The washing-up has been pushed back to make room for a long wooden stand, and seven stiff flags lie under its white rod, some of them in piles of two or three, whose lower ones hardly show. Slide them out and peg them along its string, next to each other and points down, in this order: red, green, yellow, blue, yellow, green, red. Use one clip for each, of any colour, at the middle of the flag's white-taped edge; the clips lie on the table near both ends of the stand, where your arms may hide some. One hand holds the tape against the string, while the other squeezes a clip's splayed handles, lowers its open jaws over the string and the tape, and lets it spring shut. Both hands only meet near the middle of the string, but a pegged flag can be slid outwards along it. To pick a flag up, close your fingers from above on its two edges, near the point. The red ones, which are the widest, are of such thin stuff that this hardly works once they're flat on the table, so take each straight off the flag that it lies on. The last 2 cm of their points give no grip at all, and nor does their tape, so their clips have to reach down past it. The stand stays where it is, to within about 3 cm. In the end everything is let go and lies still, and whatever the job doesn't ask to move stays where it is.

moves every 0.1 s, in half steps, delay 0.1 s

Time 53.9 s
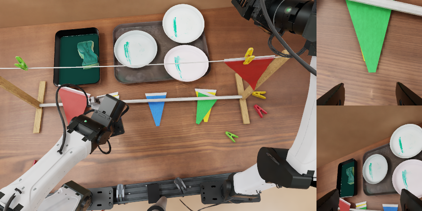C571 R550603345459558570580560498058 L457691296493595530597500524051

R648550510474546517500 L507510493492494499500
R640558503472546519500 L503510492494496499500
R639568499468548521500 L503510494494498499500
R633586498463550522500 L501510492494498499500
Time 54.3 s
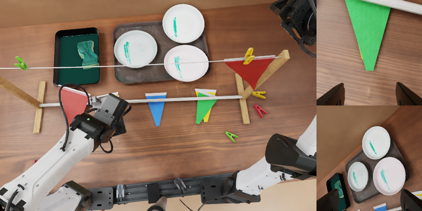C571 R574612346472567569570563467058 L458692296493595529597500526051

R629598498461552522500 L501510492494498499500
R613614492459552522500 L501508494
R602632487453552525500 L500506496
R584648485449552525500 L500504498
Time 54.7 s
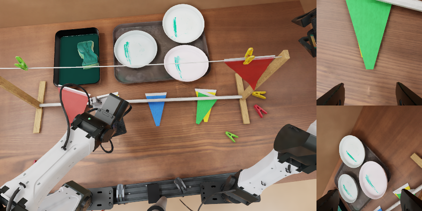C571 R594627345481578560551559438058 L458692295493596527596500526051

R574658482449552525500
R557664476447552524500
R547666471447554524500
R534672467445554522500
